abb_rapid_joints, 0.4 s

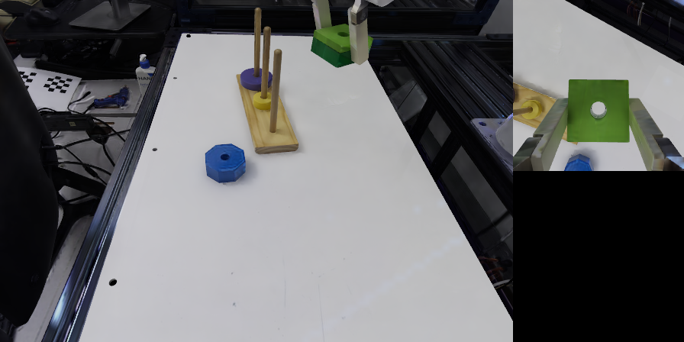R joints -3 2 10 -123 -10 103 -153, 436 11 219, -36 -21 -91, -50 87 0, 59. Camera 575 454 410, -4 -69 -72, -100 2 3
MoveAbsJ [-3.4,2.1,10.5,-123.2,-9.6,102.8,-153.2], vmax, fine, tool0;
g_MoveTo 59.4;

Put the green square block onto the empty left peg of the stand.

MoveAbsJ [-5.0,9.5,8.7,-111.1,-10.0,97.4,-153.7], vmax, fine, tool0;
g_MoveTo 18.1;
